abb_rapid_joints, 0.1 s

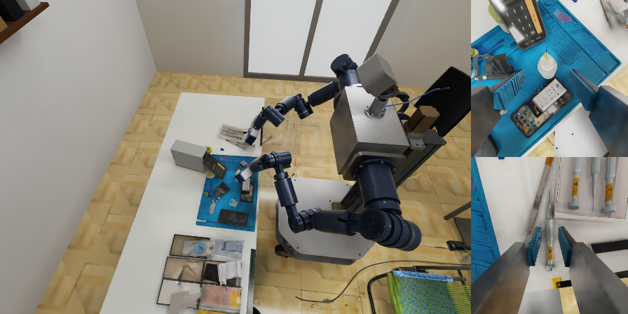R joints 133 -85 32 84 20 -95 -115, 475 -271 33, 35 -6 -94, -16 -99 0, 23. L joints -116 -110 152 -83 -1 85 -27, 475 5 96, 38 -32 -87, -64 -77 0, 58. Camera 420 710 1197, 7 -59 -80, -99 -12 -1
T_ROB_R: MoveAbsJ [133.2,-84.8,32.0,84.1,20.3,-95.3,-114.8], vmax, fine, tool0;
T_ROB_R: g_MoveTo 23.1;
T_ROB_L: MoveAbsJ [-115.7,-110.1,151.8,-82.6,-0.8,84.7,-26.5], vmax, fine, tool0;
T_ROB_L: g_MoveTo 58.4;

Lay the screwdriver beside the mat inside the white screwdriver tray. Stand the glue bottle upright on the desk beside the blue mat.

T_ROB_R: MoveAbsJ [132.2,-84.7,31.4,82.8,19.6,-93.3,-114.7], vmax, fine, tool0;
T_ROB_R: g_MoveTo 21.8;
T_ROB_L: MoveAbsJ [-114.8,-112.3,149.8,-75.9,1.3,79.3,-24.4], vmax, fine, tool0;
T_ROB_L: g_MoveTo 58.0;
